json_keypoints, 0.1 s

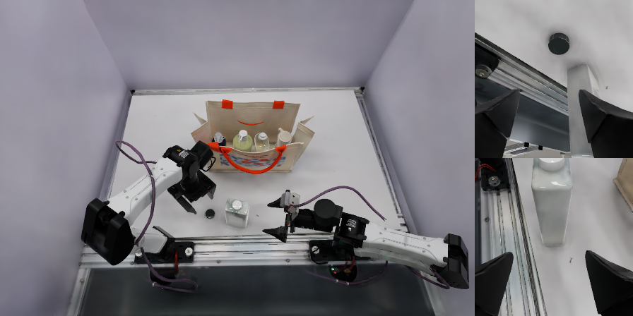R 84 -52 132, 24 94 -25, 97 -24 0, 85. L 142 173 120, -2 2 -100, 71 -70 -3, 70. Camera -167 50 963, 50 0 -87, -1 -100 0
{"right": {"points": [55.7, -164.9, 161.4, 32.9, -39.4, 131.4, 135.1, -64.9, 131.8]}, "left": {"points": [144.6, 170.8, 240.0, 174.1, 141.2, 118.9, 110.2, 204.7, 121.3]}}

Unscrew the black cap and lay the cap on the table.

{"right": {"points": [55.9, -164.9, 161.5, 33.0, -39.4, 131.4, 135.2, -65.0, 131.7]}, "left": {"points": [142.6, 171.6, 249.6, 173.7, 140.6, 129.1, 109.6, 204.1, 130.0]}}
